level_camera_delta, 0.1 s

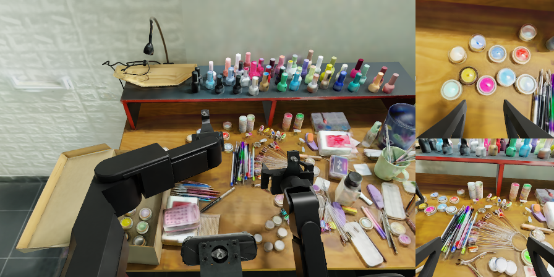R 202 696 507, -9 32 94, 99 -1 10, 99. L -18 768 655, -6 78 63, 99 -1 11, 43. Camera 855, -1 75 66, 100 2 0

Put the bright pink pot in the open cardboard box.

R500500500500500500499 L498515510501498500501
